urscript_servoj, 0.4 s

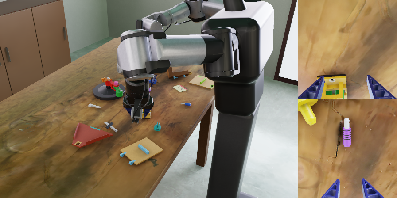R joints -89 -44 82 -83 -96 70 40, 400 -67 59, -3 8 -100, -95 -30 0, 28. L joints -82 82 -96 -125 78 42 -92, 315 183 47, 12 -22 -97, 91 42 2, 54. Camera -241 1130 788, 40 -76 -51, -88 -47 0
servoj([-1.5523, -0.7733, 1.4239, -1.4409, -1.6727, 1.2200, 0.6937]) # right
rq_move(185) # right
servoj([-1.4313, 1.4317, -1.6802, -2.1870, 1.3560, 0.7385, -1.5984]) # left
rq_move(122) # left

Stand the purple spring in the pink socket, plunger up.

servoj([-1.5681, -0.7866, 1.4471, -1.4454, -1.6401, 1.2350, 0.7200]) # right
rq_move(188) # right
rq_move(125) # left
